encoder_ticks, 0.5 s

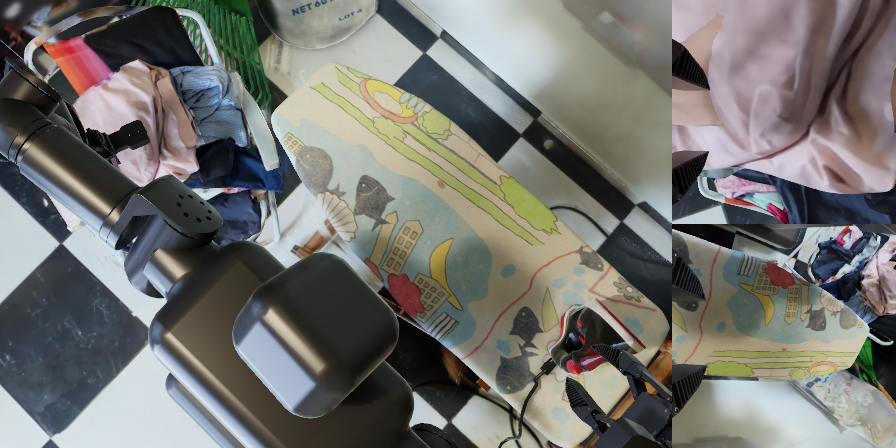R joints 43 -71 -88 -133 -41 22 94, 276 -300 343, 22 61 -76, 91 15 39, 52. L joints -38 100 -121 -93 64 1 -5, -10 599 -219, 0 0 -100, -35 -94 -1, 51. Camera 77 -18 1221, 12 11 -99, 69 -73 0
2543,1244,1046,531,1577,2297,3116,52,1617,3180,674,992,2776,2054,1994,51

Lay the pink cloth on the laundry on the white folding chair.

2543,1244,1046,531,1577,2297,3116,52,1639,3397,786,767,2709,2158,1976,52
